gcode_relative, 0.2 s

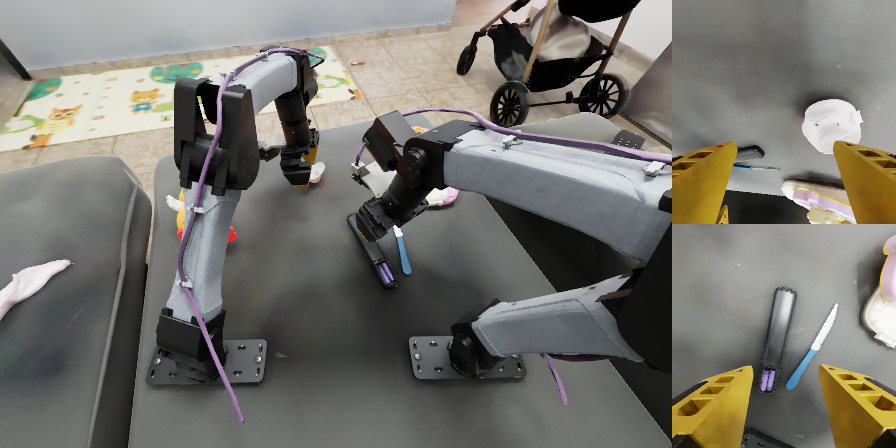R 234 -93 105, 26 11 -96, 56 -83 5, 63. L 406 69 74, -18 -15 -97, 98 -11 -17, 93. Camera -102 14 570, 58 -2 -81, -2 -100 1

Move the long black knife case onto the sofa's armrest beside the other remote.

T1 G91 G1 X-9.6 Y3.1 Z-4.2 A1.5 B0.1 C-4.2 S62.6
